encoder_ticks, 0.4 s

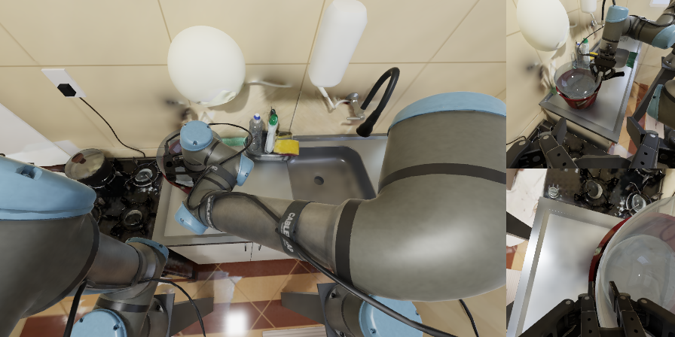R joints -30 -112 -105 -39 90 -44, 434 175 187, 12 24 -96, 96 22 18, 25. L joints -13 -81 -103 -129 59 153, 320 482 424, 36 -71 -61, -90 -44 -2, 87. Camera 76 1 852, 52 -5 -85, -6 -100 3
1704,769,854,1607,3075,1546,25,1895,1128,875,584,2718,3788,87

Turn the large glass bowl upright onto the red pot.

1706,787,858,1583,3075,1547,24,1895,1128,875,584,2718,3788,88
